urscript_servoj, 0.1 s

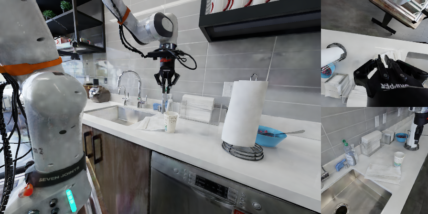R joints 9 -19 -1 -129 -4 108 -18, 437 47 254, -5 -8 -100, -46 89 -5, 21. Camera 11 -430 313, 62 75 -22, 78 -63 5
servoj([0.1509, -0.3287, -0.0091, -2.2549, -0.0687, 1.8766, -0.3199])
rq_move(194)

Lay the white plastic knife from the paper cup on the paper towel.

servoj([0.1511, -0.1351, 0.0034, -2.1054, -0.0610, 1.8254, -0.2785])
rq_move(86)
